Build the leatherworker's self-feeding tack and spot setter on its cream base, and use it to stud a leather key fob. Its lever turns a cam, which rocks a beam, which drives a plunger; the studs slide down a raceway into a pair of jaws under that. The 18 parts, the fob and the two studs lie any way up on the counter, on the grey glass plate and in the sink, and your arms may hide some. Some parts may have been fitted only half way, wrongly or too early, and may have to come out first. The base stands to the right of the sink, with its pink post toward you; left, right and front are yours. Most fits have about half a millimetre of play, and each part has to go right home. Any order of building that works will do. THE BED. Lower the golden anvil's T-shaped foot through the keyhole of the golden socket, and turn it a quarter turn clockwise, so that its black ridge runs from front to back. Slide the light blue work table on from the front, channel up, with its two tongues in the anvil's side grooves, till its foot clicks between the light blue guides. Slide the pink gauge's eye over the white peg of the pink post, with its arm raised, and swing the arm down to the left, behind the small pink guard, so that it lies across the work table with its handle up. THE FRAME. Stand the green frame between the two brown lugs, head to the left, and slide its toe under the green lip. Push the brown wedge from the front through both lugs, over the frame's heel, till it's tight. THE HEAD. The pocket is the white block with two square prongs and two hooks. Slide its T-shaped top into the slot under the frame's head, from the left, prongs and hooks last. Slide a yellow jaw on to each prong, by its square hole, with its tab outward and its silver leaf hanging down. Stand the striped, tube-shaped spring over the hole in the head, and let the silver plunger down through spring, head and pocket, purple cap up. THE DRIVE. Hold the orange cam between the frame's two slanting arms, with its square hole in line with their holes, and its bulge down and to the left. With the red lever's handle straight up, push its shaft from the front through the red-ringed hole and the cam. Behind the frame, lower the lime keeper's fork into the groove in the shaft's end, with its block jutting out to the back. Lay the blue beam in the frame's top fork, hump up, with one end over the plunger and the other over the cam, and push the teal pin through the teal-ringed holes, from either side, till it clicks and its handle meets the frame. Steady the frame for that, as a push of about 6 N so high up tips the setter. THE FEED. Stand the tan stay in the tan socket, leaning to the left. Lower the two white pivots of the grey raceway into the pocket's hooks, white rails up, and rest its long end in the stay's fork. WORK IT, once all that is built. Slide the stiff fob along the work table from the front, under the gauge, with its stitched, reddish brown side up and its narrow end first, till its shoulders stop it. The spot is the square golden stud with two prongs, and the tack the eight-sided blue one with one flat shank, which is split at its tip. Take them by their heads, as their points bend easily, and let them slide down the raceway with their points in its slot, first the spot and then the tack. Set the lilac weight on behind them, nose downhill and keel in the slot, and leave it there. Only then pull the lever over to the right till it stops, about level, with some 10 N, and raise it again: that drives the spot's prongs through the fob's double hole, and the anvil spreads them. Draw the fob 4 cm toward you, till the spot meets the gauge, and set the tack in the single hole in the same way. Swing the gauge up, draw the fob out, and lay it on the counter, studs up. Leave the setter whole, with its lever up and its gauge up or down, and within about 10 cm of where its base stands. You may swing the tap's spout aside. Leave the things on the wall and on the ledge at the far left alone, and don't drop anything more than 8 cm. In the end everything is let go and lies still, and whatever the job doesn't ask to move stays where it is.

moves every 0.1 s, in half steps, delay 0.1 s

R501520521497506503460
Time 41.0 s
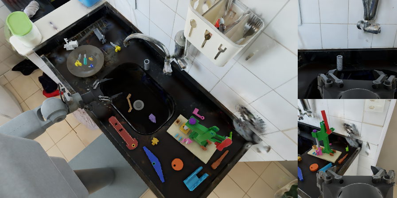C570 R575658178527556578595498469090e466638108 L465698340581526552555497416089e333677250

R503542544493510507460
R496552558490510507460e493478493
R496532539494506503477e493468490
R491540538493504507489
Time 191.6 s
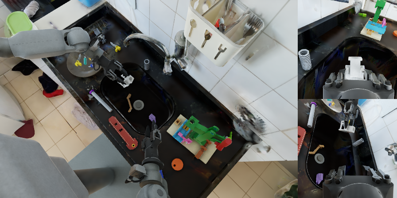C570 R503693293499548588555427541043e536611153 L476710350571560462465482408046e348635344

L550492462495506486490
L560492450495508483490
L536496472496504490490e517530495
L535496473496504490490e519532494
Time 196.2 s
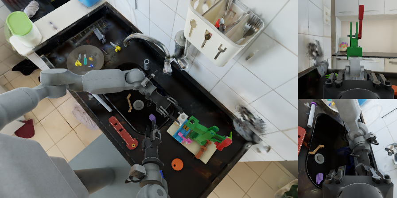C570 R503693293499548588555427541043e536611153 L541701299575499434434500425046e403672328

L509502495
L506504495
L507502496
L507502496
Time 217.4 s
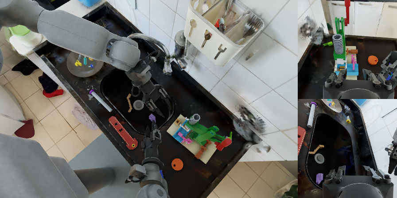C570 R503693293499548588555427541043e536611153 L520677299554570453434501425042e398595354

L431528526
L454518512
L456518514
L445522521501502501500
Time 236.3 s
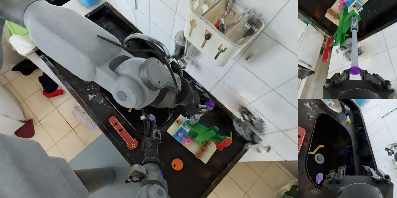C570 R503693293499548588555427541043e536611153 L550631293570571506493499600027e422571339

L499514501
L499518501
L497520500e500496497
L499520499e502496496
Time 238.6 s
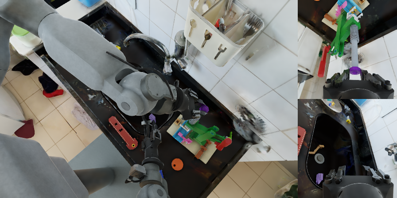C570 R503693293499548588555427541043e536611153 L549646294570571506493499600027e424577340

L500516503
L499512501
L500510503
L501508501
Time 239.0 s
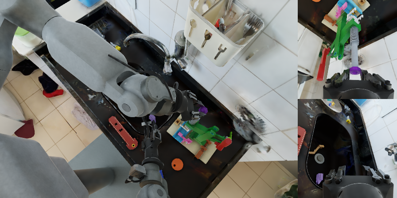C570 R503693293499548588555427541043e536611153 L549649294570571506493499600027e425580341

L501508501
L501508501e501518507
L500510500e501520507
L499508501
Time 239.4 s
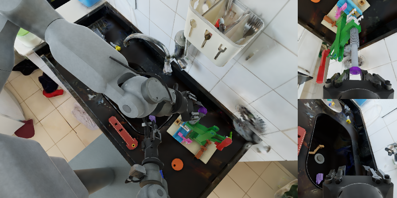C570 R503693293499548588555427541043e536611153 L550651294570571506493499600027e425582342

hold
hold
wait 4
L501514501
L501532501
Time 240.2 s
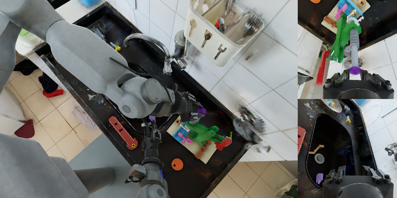C570 R503693293499548588555427541043e536611153 L549652294571570506493499600027e425584342

L499546501
L497548500
L499544499e507534507
L499540499e505536506
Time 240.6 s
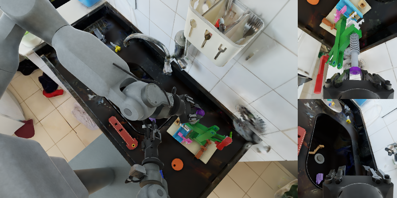C570 R503693293499548588555427541043e536611153 L550659294571570506493499600027e427587343

L499530499
L500520500
L500520500
L500520500
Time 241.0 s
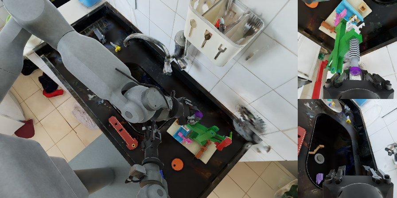C570 R503693293499548588555427541043e536611153 L550664294571570506493499600027e428592343

L500520500
L500518500
L500514500e498520504
L500510500e498518504
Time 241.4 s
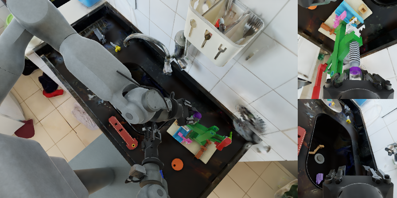C570 R503693293499548588555427541043e536611153 L549667294571570506493499600027e428594344

L500508500
L500506500
L500506500
hold
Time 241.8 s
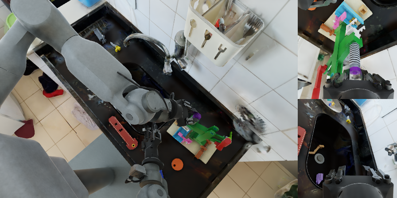C570 R503693293499548588555427541043e536611153 L549668293571570506493499600027e428596344

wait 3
L500502500499500501515
L500502500499500501515
L500500500500502500513
hold
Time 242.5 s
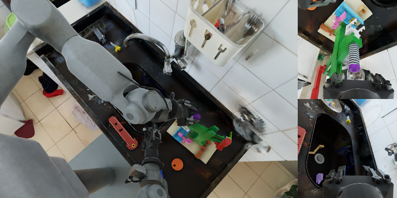C570 R503693293499548588555427541043e536611153 L550669294571571506493499600038e428596344

hold
hold
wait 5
R516512477486504502528 L492490500
R534526455469508504528 L480480499
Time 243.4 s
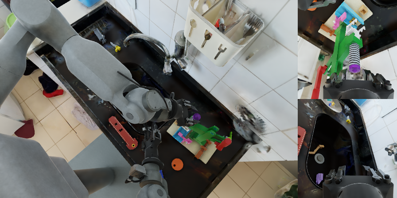C570 R504694292499550586555428542047e536611153 L549669294571571505494499600040e428596344

R531508471480506502520 L486482499
R534502474483506502505 L476472495
R538520456472508505500 L461460496
R532508473482506501500 L473464495
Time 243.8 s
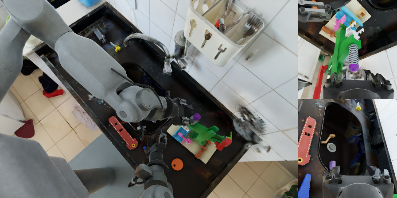C570 R509700283501566575559439553071e533608148 L544665294570571506493499600040e424594346

R530502480486504499500 L464480506507508502500
R530516467477506502500 L444492522514516506500
R537512469477508502500 L441490527514516506500e440486520
R534512469479506501500 L440492523514516506500e440484518
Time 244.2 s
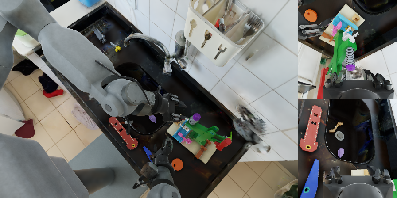C570 R515703276502577564563449559071e532607146 L535661297569572505500493600040e415589349

R535516467477506502500 L437490523517518506500
R534514469477506502500 L441490525517518506500
R535514470477506502500 L440492523514518506500
R534516466476506503500 L435492527517518506500e431456499
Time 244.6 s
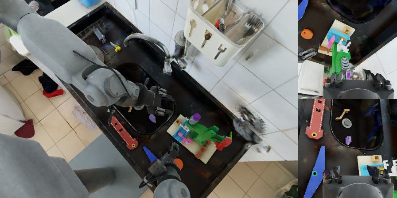C570 R521707269503587550566461564071e533605148 L523659302566575504514482597040e403585351

R534514469477504502500 L440492526515516505500e437446491
R534514469477504502500e514470533 L440492526517516506500
R534518466474506502500e517464542 L435494530517518509500
R535516467476506501500 L440492526515516508500
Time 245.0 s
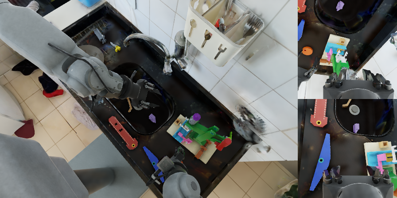C570 R526711261502594534570475567071e535601152 L511658307563578505527472592040e389578350

R532516467476504501500 L441490527515516505500e433460480
R532520464474506502500 L440492523515518505500e432454476
R531518469477506502500 L444490528514514506500
R519510482487502501500e507462540 L464496517507508505500
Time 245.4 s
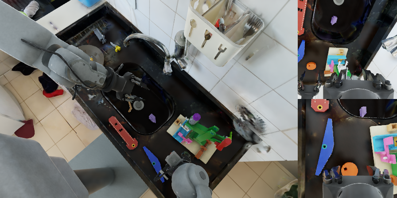C570 R532714254501599517573488567071e538596160 L498656312560580506540464585040e376573348

R515508484489502500500e504458540 L474496513507506502500
R521506481486502499500 L471498513508508503500e473460473
R520506484487502501500 L471496510508508503500e476448468
R516506488490502501500 L477494513508506503500
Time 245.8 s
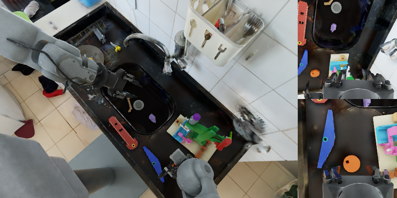C570 R535716250500600508575494566071e539590167 L492656315558581506545461580040e368569345

R510506490493502501500e500468535 L481498509506504503500
R507506490494500500500e499462537 L486498508504504502500e488468475
R513502491494500497500 L488498505e494456470
R510502493496500498500 L488498508504502502500
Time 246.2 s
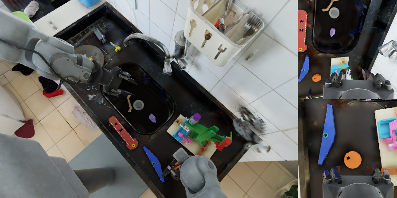C570 R537718248499600503575498566071e539585172 L489655316557581507548459577040e365564341

R507504493494500500500e497472532 L488498505504504502500
R506504492e496464539 L490498504e495468474
R512500495496500498500 L493498504e500460470
R507498496 L494500505
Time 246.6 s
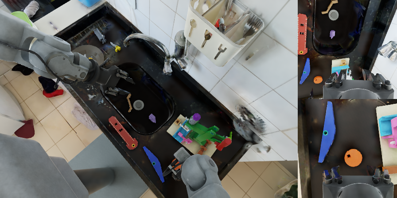C570 R538718247499600501576500566071e538581177 L487655317557582508550458576040e364558337

hold
Re498492510
Re498492510
hold
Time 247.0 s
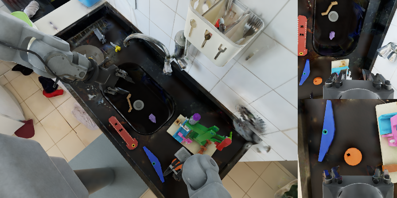C570 R538718246499600500576501565071e538580178 L486655318557582508550458575040e364556335

hold
hold
R490518512499504499500
R482532522499506496500
R478532518e503498560
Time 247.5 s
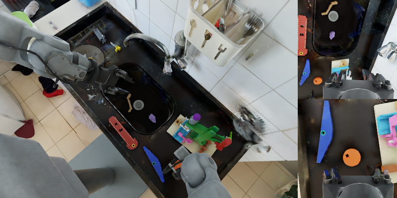C570 R538720248501600500577499564071e538580181 L486655318557582508550458575040e364556335

R484530509e499486558
R496526501497500497500
R500524500
R494522500e497490544
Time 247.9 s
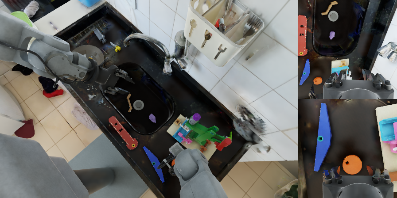C570 R535725250502600500578499563071e539580190 L486655318557582508550458575040e364556335

R497518503e492480551
R504514499497500497500
R504508499
R501508499e490484536
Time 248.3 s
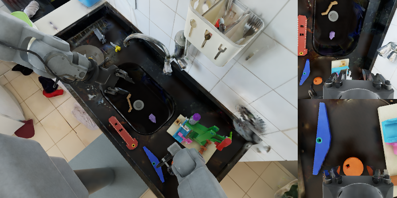C570 R535728251502600499578499563071e538578197 L486655318557582508550458575040e364556335

R501510499e487480545
R507510496
R506508497
R501506499e493492522
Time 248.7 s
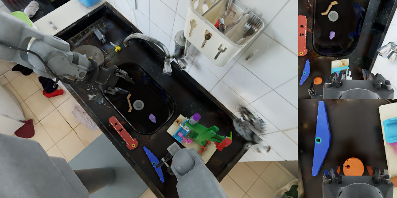C570 R535730251502600499578499562071e537576202 L486655318557582508550458575040e364556335

Re494492520
R504500499
hold
hold
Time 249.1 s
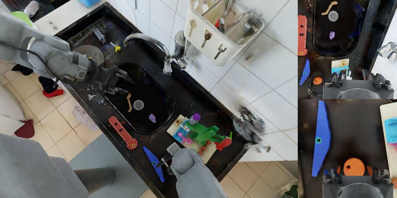C570 R535731251502600499578499562071e536575204 L486655318557582508550458575040e364556335

hold
hold
R501500499
R503500497
Re494492514
Re492492515
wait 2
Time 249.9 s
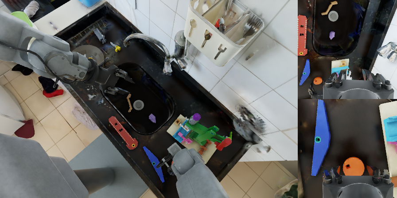C570 R535731250502600499578499562071e535574206 L486655318557582508550458575040e364556335

hold
hold
R500500500500500500460
R500500500500500500460
R500500500500500500460
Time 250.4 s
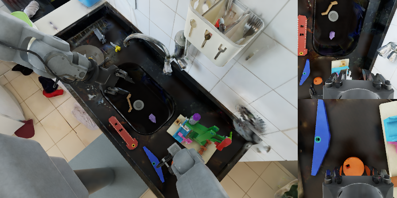C570 R535731250502600499578499562057e535574206 L486655318557582508550458575040e364556335

R500500500500500500460
R500500500500500500460
R500500500500500500460
hold
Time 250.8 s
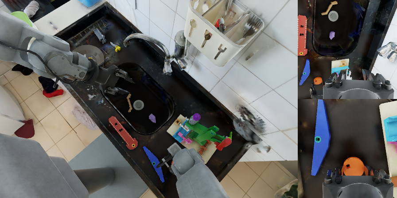C570 R535731250502600499578499562054e535574206 L486655318557582508550458575040e364556335

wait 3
R499492501
R499484501
R500466500
R499452499e475452499
R500464503500486500490e474458513
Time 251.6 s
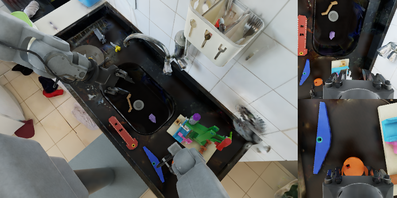C570 R535726250502600499578499562054e534571205 L486655318557582508550458575040e364556335

R499484501499468499490
R496500498497462500490
R493502498499462501490
R497500500499462501490
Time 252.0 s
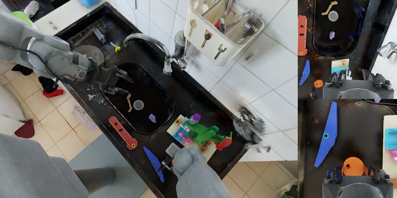C570 R534723252502600500563499577054e530566209 L486655318557582508550458575040e364556335

R499500499497464500490
R499500501499464499490
R496500501500462500490e498498504
R494500500500462500490e499500501
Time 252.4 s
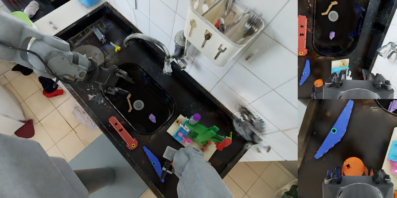C570 R534723252502600500540499592054e528564212 L486655318557582508550458575040e364556335

R493502501499464501490
R494502500499462501490
R497500500499462499490
R497500500499464499490
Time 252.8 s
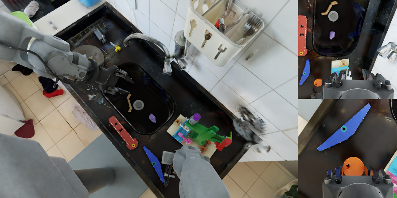C570 R533724253501600500514500599054e528564213 L486655318557582508550458575040e364556335

R494500503499462501490e498500504
R496502501500462500490e501502499
R496502504500464500490
R491502503499464501490
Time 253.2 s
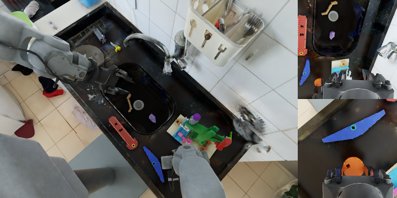C570 R532724253501600500486500599054e527563215 L486655318557582508550458575040e364556335

R494502500499464501490
R497502500500464500490e503504497
R497502500500462500490e506504495
R493502504501462501490
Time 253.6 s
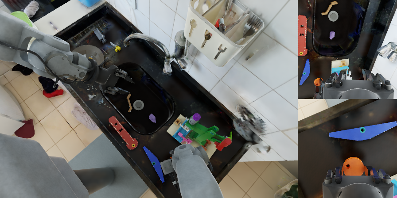C570 R531724254501600500460500592054e526563216 L486655318557582508550458575040e364556335

R493502504500464500490
R494502503499464501490
R493502501499462501490e507506496
R497502503500464500490e509508492
